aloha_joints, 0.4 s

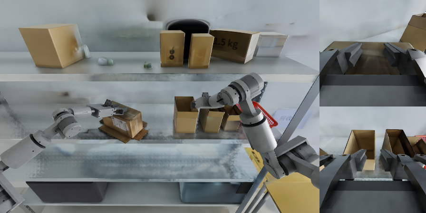R joints 153 -82 -103 -94 2 105 29, 762 -203 212, 78 0 -62, 0 -100 0, 33. L joints 49 72 -62 -87 -18 49 -24, 838 228 150, 78 -45 -43, -50 -87 0, 51. Torso joints 323. Base. Camera 100 1 652, 83 0 -55, 0 -100 0
[0.850, 1.251, -1.081, -1.516, -0.319, 0.850, -0.418, 0.68, 2.664, -1.426, -1.799, -1.641, 0.034, 1.830, 0.514, 0.44, 0.323, 0.000, 0.000, 0.000]

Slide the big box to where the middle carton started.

[0.847, 1.243, -1.074, -1.512, -0.335, 0.842, -0.412, 0.70, 2.664, -1.426, -1.799, -1.641, 0.034, 1.830, 0.514, 0.45, 0.323, 0.000, 0.000, 0.000]
